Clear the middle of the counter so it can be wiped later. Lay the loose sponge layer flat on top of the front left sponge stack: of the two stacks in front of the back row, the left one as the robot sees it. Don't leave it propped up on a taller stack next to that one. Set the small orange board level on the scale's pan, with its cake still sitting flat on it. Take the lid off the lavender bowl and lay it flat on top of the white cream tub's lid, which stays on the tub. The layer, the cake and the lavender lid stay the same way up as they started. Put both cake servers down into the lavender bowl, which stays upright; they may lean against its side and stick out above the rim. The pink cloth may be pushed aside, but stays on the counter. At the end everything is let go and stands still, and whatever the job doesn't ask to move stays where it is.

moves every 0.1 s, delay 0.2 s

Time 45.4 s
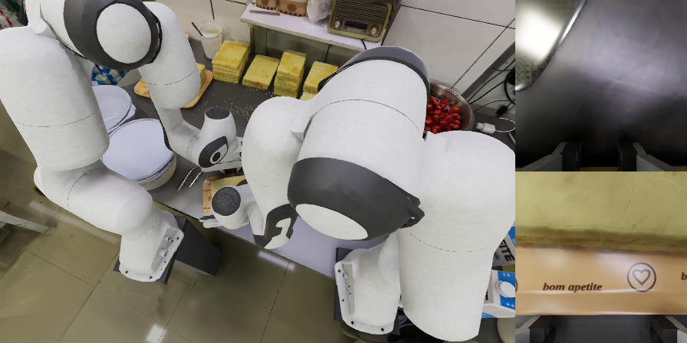C561 R481701306498599513599500515069e530554286 L474701354503599487599499515027e441548337

R497495512 L501496488
R497490512 L501490488
R497484512 L501486488
R497480513 L501486488
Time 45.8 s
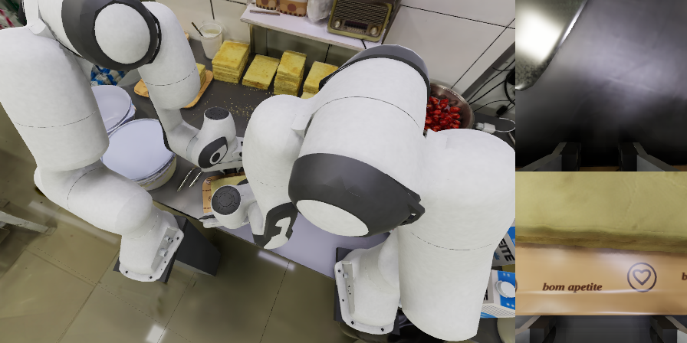C561 R481701306498599513599500515069e531553286 L474700354503599487599499516028e440547336

R498486513 L502493488
R497494512 L502499488
R497498512 L501502488
R496497513 L501502488
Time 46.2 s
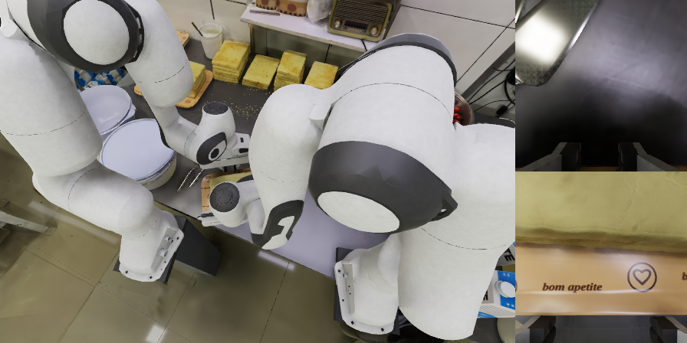C561 R481696306499599513599499515069e534550286 L474695354503599488599499516028e437544332

R496496513 L501502488
R496496513 L501502489
R496496513 L501502489
R496496513 L501502489
R499495516501499501500 L502500491
R501493519 L503498493498499501500
R506488525501497501500 L506494498498497502500
R509484528502496501500 L507490501498496502500
